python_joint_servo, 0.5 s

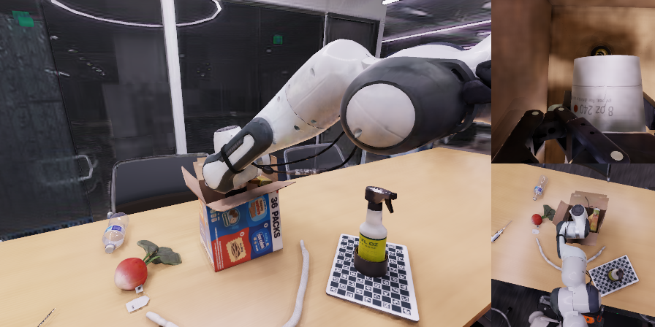R joints 27 52 -15 -77 5 130 -80, 725 175 68, 7 -15 -99, -100 -8 -5, 70. Camera 70 440 512, 88 -38 -30, -40 -92 -2
arm.servo_j([0.473, 0.916, -0.265, -1.341, 0.080, 2.264, -1.401])
arm.gripper.move(0.070)

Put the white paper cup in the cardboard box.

arm.servo_j([0.471, 0.905, -0.262, -1.351, 0.080, 2.262, -1.403])
